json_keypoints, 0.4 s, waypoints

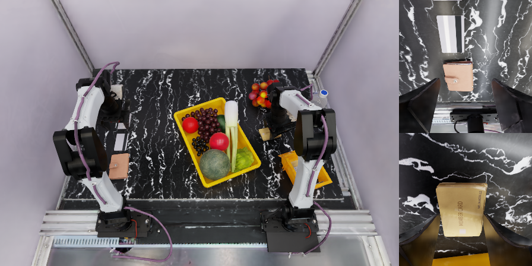R 378 -287 31, 2 -25 -97, -97 -26 4, 57. L 341 350 140, 18 -1 -98, 1 -100 1, 71. Camera -172 14 963, 50 1 -86, 0 -100 -1
{"right": {"points": [375.0, -257.8, 147.4, 414.9, -277.3, 29.5, 340.4, -297.1, 32.8]}, "left": {"points": [319.8, 351.4, 257.6, 341.8, 304.4, 140.2, 340.9, 395.7, 139.0]}}

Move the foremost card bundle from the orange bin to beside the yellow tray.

{"right": {"points": [374.3, -255.3, 147.4, 408.6, -276.8, 29.6, 343.6, -292.8, 32.6]}, "left": {"points": [319.6, 351.5, 257.7, 341.5, 304.2, 140.3, 340.7, 396.0, 139.1]}}
